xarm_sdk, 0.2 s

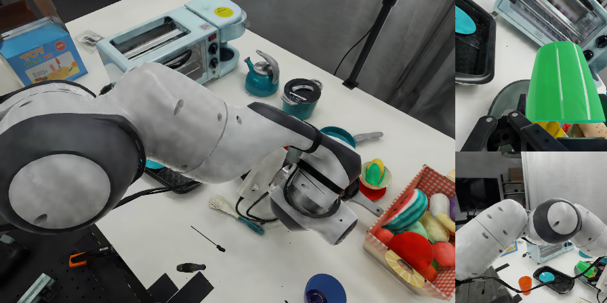R 664 17 81, 18 96 -22, 79 -1 62, 76. Camera 305 -293 688, 41 42 -81, 71 -70 0
arm.set_servo_cartesian([664.3, 17.5, 80.5, 109.5, -48.9, 154.3])
arm.set_gripper_position(726)

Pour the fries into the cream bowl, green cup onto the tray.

arm.set_servo_cartesian([672.6, 13.4, 99.5, 102.3, -53.3, 160.4])
arm.set_gripper_position(343)
